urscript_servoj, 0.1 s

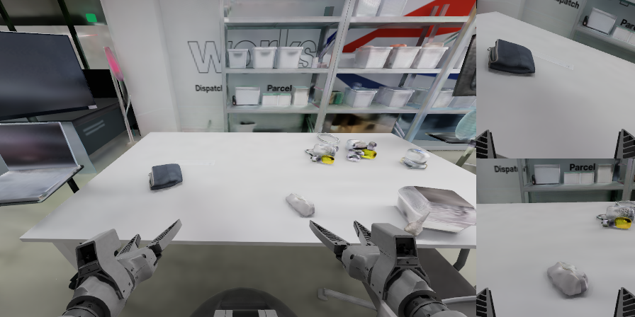R joints -143 4 8 -165 6 -23 6, 216 -253 221, 93 1 -36, 0 -100 -2, 119. L joints 142 -18 -8 -166 -17 31 -11, 208 257 205, 92 0 -39, 14 -94 32, 119. Base. Camera -119 25 639, 86 0 -50, 0 -100 0
servoj([-2.4986, 0.0667, 0.1387, -2.8872, 0.0963, -0.4044, 0.1123]) # right
rq_move(2) # right
servoj([2.4755, -0.3093, -0.1451, -2.9013, -0.2903, 0.5363, -0.1837]) # left
rq_move(2) # left
set_base([0.000, 0.000, 0.0000])

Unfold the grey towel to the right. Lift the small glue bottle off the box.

set_base([0.008, 0.005, 0.0000])
